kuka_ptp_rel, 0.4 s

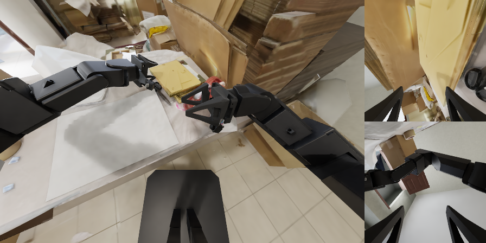R joints -32 36 45 -120 91 -27 -39, 376 6 243, -16 99 0, -93 -15 34, 59. L joints 55 -48 -63 100 -29 -25 0, 650 146 153, 69 -62 -37, -20 34 -92, 60. Torso joints 94. Base. Camera 217 24 438, 50 -1 -86, 0 -100 2

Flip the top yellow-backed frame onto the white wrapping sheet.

R: GRIP(59.6)
L: PTP_REL {A1 -9.84, A2 1.12, A3 1.14, A4 -5.57, A5 -5.55, A6 15.26, A7 2.67}
L: GRIP(60.3)
SET_base({forward 0.0, left 0.0, turn_left 0.07})
